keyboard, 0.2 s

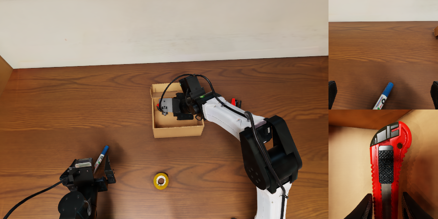R 27 732 423, -39 83 40, -4 -44 90, 27. L -246 643 181, -15 27 95, 99 8 13, 93. Camera 792, -2 87 49, 100 2 0

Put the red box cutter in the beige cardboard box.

R> x27
